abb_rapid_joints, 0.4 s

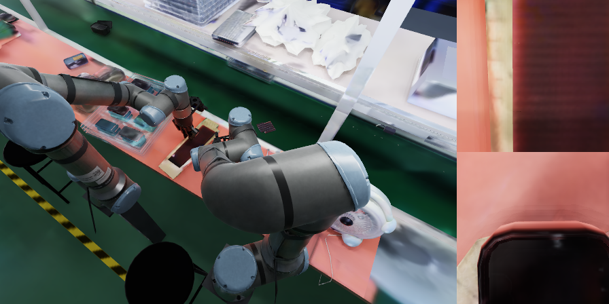R joints -43 -96 -131 -43 90 -82, 378 -95 43, 0 0 -100, 78 62 0, 69. L joints -91 -88 -134 -48 90 2, 372 163 67, 0 0 -100, -7 -100 0, 27. Camera -85 -344 944, 46 29 -84, 53 -85 -1
T_ROB_R: MoveAbsJ [-42.9,-95.8,-130.8,-43.4,89.9,-81.7], vmax, fine, tool0;
T_ROB_R: g_MoveTo 69.5;
T_ROB_L: MoveAbsJ [-91.2,-87.9,-134.3,-47.7,90.1,2.4], vmax, fine, tool0;
T_ROB_L: g_MoveTo 27.4;

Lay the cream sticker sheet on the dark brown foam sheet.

T_ROB_R: MoveAbsJ [-46.9,-84.8,-127.7,-57.6,89.9,-85.7], vmax, fine, tool0;
T_ROB_R: g_MoveTo 29.5;
T_ROB_L: g_MoveTo 27.9;
